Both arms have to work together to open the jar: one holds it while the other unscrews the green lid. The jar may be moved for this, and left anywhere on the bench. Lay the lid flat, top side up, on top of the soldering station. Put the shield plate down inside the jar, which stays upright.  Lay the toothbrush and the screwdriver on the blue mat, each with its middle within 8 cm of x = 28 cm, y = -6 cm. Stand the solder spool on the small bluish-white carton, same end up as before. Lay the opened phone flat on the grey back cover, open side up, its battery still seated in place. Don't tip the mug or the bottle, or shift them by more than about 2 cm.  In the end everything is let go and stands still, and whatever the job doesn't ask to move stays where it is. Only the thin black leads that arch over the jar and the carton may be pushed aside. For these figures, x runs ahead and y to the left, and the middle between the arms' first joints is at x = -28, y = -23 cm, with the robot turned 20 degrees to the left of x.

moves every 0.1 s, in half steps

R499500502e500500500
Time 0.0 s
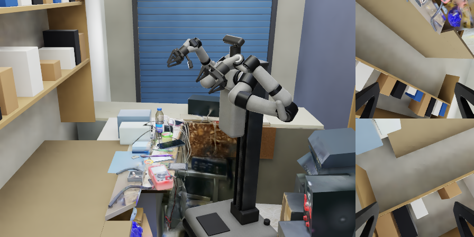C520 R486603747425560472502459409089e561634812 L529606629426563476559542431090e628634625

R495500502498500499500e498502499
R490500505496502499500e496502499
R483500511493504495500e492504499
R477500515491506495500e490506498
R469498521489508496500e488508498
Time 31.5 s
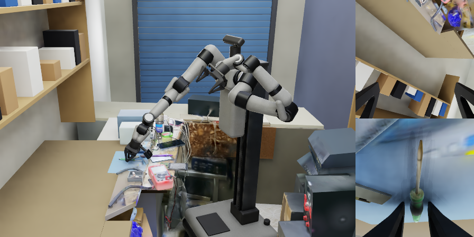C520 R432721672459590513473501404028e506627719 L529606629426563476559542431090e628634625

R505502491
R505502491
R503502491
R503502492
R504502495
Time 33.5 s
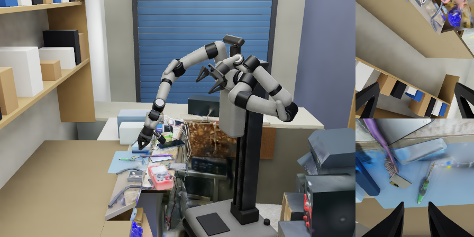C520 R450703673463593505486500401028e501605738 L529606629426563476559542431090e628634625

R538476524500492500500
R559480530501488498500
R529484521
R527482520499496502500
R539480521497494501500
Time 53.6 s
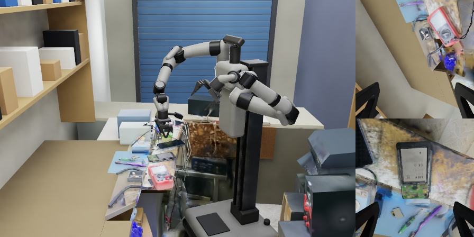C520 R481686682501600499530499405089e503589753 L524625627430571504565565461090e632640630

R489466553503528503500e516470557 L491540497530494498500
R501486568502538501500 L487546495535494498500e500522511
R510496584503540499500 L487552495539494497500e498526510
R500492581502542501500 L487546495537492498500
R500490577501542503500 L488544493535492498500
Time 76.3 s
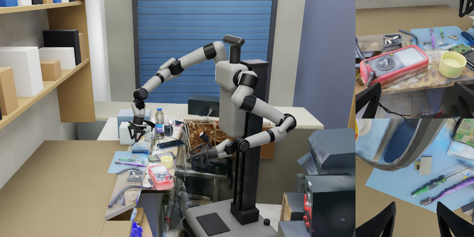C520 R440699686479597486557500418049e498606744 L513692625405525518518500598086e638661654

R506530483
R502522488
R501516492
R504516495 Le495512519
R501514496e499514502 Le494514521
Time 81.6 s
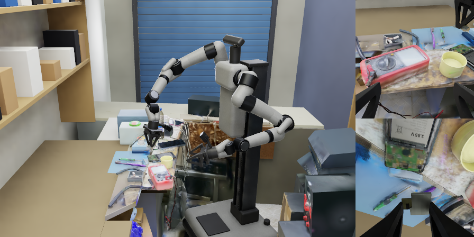C520 R465698668486599491553500415031e499606742 L513692625405525517518500598086e637663658

R553484464501504496490
R557486461503504497490
R562488457
R556494457
R545504465498502499490
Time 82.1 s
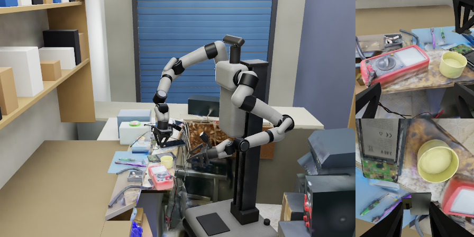C520 R478695660487599493551501414031e499605740 L513692625405525517518500598086e637663658

R537510475
R533508478
R530508481
R523506483
R515506488
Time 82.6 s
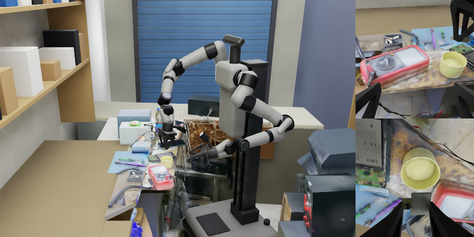C520 R484696657487599493551500414031e500606738 L513692625405525517518500598086e637663658

R509510493
R504514495
R503518497
R501518496
R499518496
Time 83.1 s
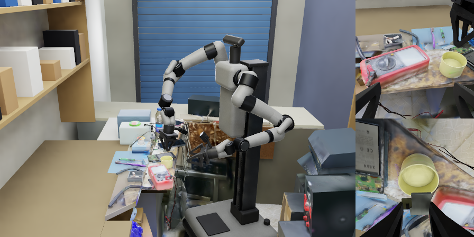C520 R486699657488599494551501414031e500608737 L513692625405525517518500598086e637663658

R500510494
R500506494
R498502493
R498502493
R500502494
R500502494
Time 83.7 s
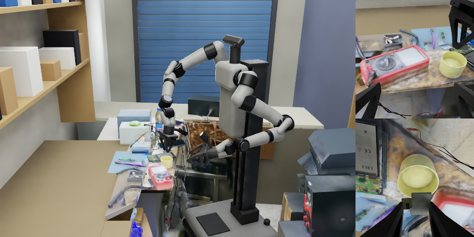C520 R486700656488599493551500414031e500608737 L513692625405525517518500598086e637663658

R499502496
hold
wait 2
R500522500
R499540502
R503548503
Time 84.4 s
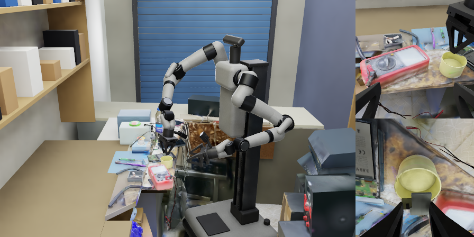C520 R485705656487599493550500414031e500611736 L513692625405525517518500598086e637663658

R504526501
R503516497
R501518498
R500524500
R503522503
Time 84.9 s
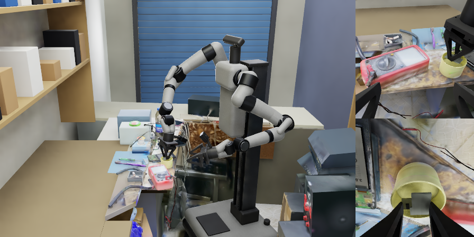C520 R485710656488599493550500414031e501615734 L513692625405525517518500598086e637663658

R504516501
R503514499
R500514500
R502516501
R502510501
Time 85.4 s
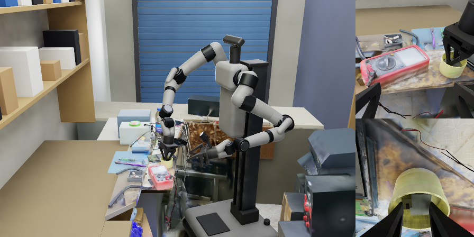C520 R485714656488599493550500414031e501617734 L513692625405525517518500598086e637663658

R502504501501500498514
R500500500500500500507
R502500501500500500505
hold
hold
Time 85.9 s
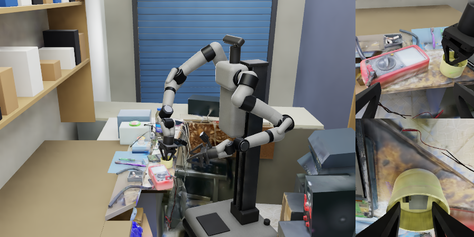C520 R485714656488599493550500413037e501616734 L513692625405525517518500598086e637663658

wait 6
R498478499
R498456499
R495420502
R490398505
R482388525501508503500
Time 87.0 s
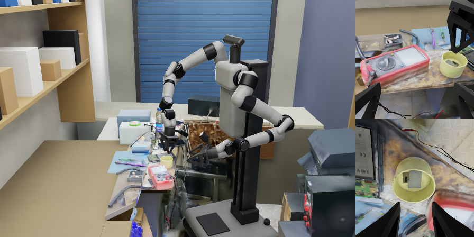C520 R487699656489599492550499413037e500608738 L513692625405525517518500598086e637663658

R479394546502514501500
R473412575502524501510
R468424588501530503510
R467428597501530503513
R470432600502530501508
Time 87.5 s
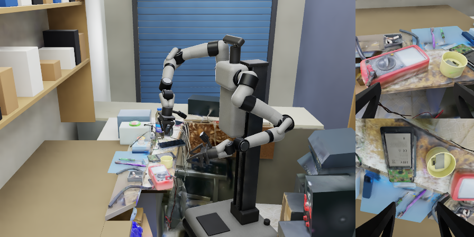C520 R483678674488599495532499405051e501592755 L513692625405525517518500598086e637663658

R477456564502520501505
R484482526501508503500
Re499508504
Re497510503
hold
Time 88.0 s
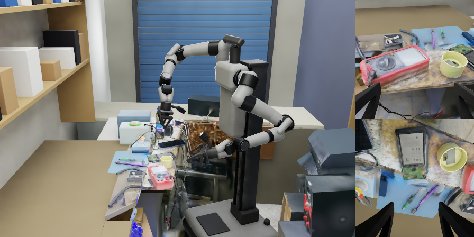C520 R481675679487599496527500404053e503588762 L513692625405525517518500598086e637663658

R495500502
R496498501
hold
hold
hold
hold
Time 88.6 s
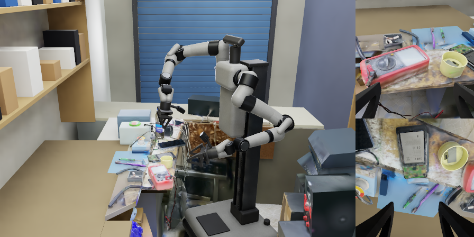C520 R481674679487599496527500404053e503588762 L513692625405525517518500598086e637663658

hold
hold
hold
hold
hold
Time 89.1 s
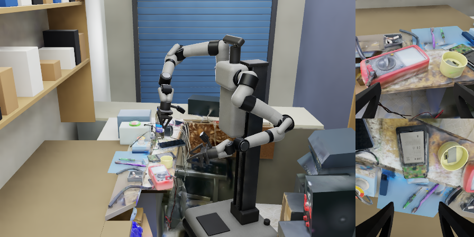C520 R481674679487599496527500404053e503589762 L513692625405525517518500598086e637663658

hold
hold
hold
hold
hold
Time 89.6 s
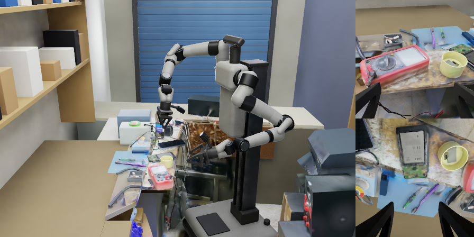C520 R481674679487599496527500404053e503589762 L513692625405525517518500598086e637663658

done
